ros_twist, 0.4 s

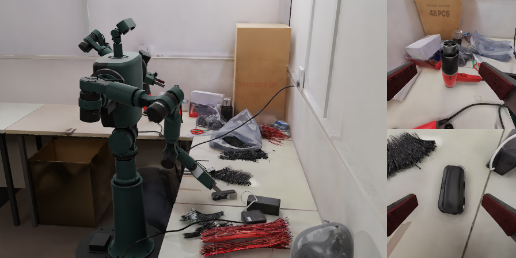R 457 -246 52, 60 29 -74, 45 -89 1, 86. L 62 719 258, 90 15 -41, 17 -99 0, 85. Camera 519 -1713 847, -10 93 -34, 99 10 0

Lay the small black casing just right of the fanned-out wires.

right_twist: {linear: {x: -0.029, y: -0.014, z: 0.132}, angular: {x: 0.00, y: 0.00, z: 0.00}}
right_gripper: {position: 0.086}
left_twist: {linear: {x: 0.000, y: 0.000, z: 0.000}, angular: {x: 0.00, y: 0.00, z: 0.00}}
left_gripper: {position: 0.086}
